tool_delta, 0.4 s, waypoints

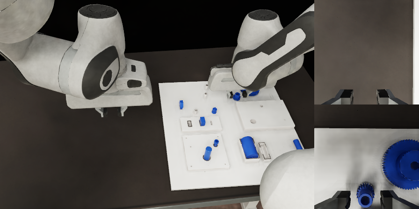R 269 681 665, 0 100 0, 100 0 9, 36. L -100 579 497, 0 100 0, 100 0 8, 27. Camera 708, 2 74 67, 100 -2 0

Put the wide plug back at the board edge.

R500500500501500500498 L500500500500500500501
